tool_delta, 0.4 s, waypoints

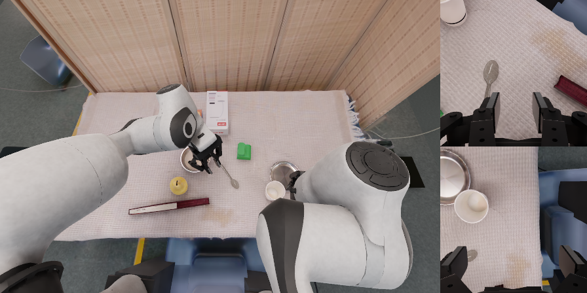R 184 555 68, 0 100 -3, -8 -3 -100, 85. L -37 695 225, 32 87 -37, -75 0 -66, 32. Camera 862, -1 92 40, 100 2 0

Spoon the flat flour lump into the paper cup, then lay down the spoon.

L468442579496509508497
